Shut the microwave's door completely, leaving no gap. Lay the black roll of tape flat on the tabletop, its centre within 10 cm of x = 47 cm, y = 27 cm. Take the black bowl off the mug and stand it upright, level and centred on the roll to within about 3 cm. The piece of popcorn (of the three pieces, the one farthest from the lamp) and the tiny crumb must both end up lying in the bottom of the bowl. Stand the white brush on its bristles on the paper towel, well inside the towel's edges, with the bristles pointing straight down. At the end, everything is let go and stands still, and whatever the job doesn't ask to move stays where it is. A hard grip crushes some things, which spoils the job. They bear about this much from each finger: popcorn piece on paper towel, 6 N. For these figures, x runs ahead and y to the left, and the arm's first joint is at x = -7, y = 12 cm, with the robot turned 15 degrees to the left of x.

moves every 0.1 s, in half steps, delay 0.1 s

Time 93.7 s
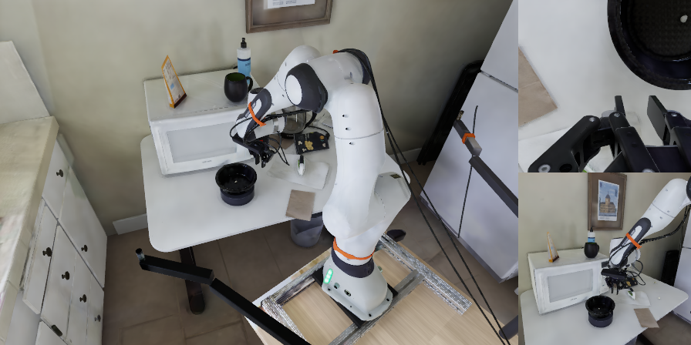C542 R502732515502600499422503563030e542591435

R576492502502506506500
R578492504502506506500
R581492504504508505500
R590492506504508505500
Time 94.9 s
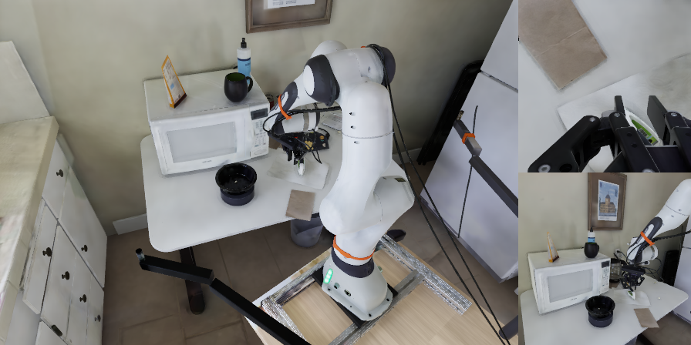C542 R537731520502600498431503572030e553587435

R572494503504506505500
R576494505504508505500
R579494505505508503500
R589492507505508503500
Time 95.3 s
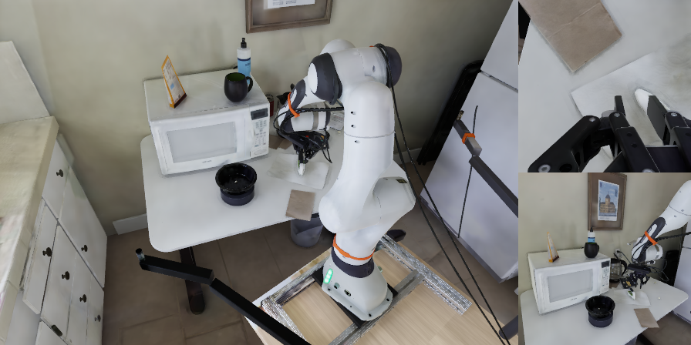C542 R550731521502600498434503575030e557587435

R571494505505506503500
R573494505505506503500
R578494506505508503500
R590494509505510503500
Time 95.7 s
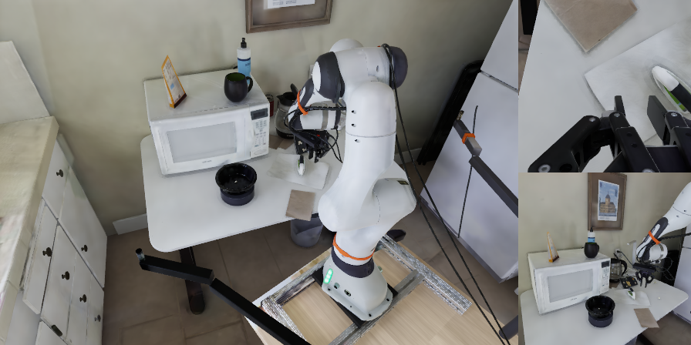C542 R561731523502600498437502578030e560587436

R573494508505508503500
R576494511505508503500
R578496514505508503500
R590496517504508502500
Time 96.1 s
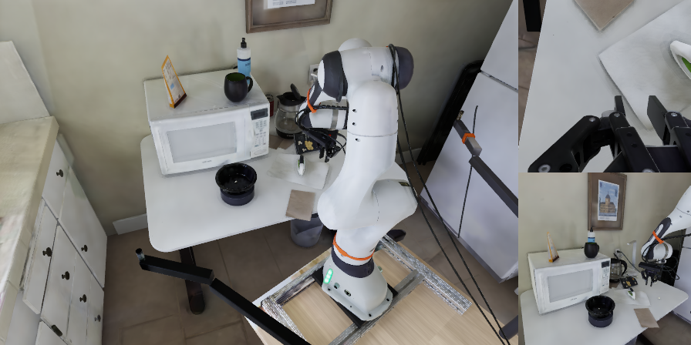C542 R572730523501600499441502581030e563587436

R573498516504506502500
R575510516503508500500
R575522516501510502500
R585534518501512502500
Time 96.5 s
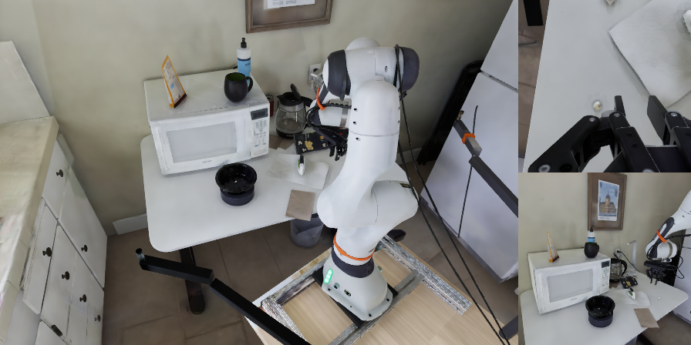C542 R582729524501600500444501583030e566587437

R571530517501508502500
R570546519501510502500
R565558520503512500500
R565568520503514500500
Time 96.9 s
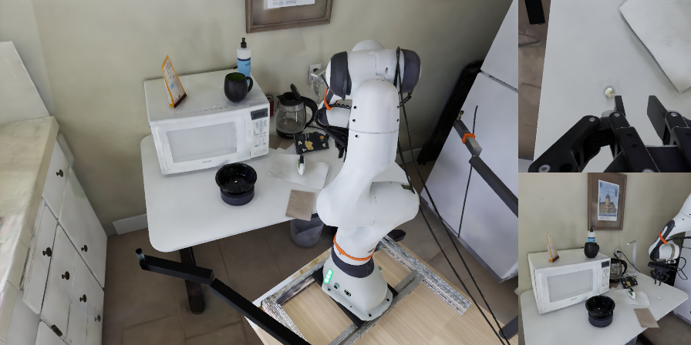C542 R592733525500600499449501586030e569590441

R557562519504512499500
R547562520504510499500
R536556519504508499500
R530552519506508500500
